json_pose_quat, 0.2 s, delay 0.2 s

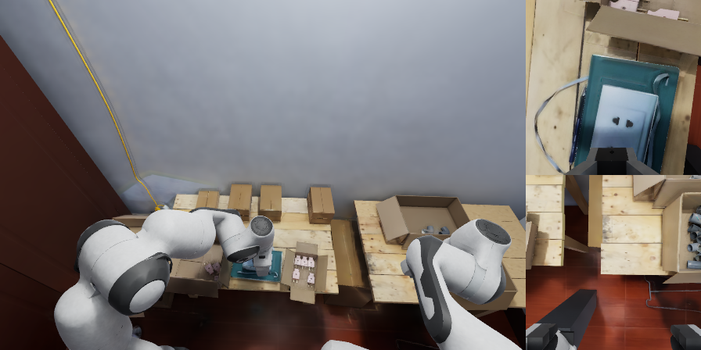R 259 -535 331, 0 2 -100, 3 -100 -2, 78. L 391 -17 123, 11 3 -99, -99 -13 -11, 0. Camera -41 -50 1140, 63 3 -77, 5 -100 0
{"right": {"position": [0.259, -0.535, 0.331], "rotation": [0.010, -1.000, -0.013, 0.002], "gripper": 0.078}, "left": {"position": [0.391, -0.017, 0.123], "rotation": [0.047, -0.750, 0.659, -0.034], "gripper": 0.000}}

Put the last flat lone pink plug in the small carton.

{"left": {"position": [0.392, 0.054, 0.131], "rotation": [0.093, -0.791, 0.602, -0.059]}}
